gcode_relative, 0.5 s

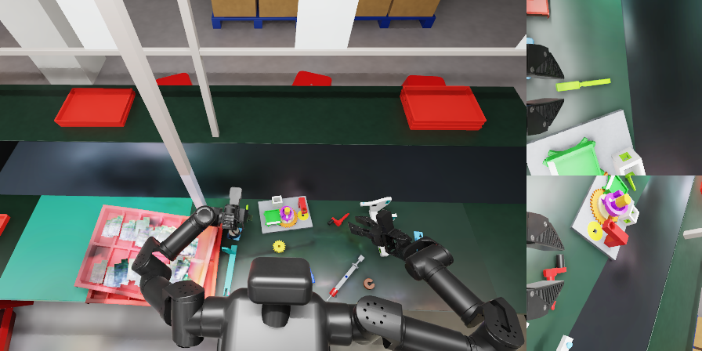R 412 -333 159, 60 48 -64, 59 -80 -5, 38. L 467 142 69, 36 -10 -93, -14 -99 5, 24. Camera -89 12 1319, 53 3 -85, 3 -100 -2

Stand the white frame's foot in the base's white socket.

T1 G91 G1 X-7.3 Y-53.1 Z-26.2 A-3.7 B5.9 C-11.1 S43.4
T2 G91 G1 X-10.8 Y-1.1 Z26.1 A-3.5 B-8.6 C-9.8 S24.9
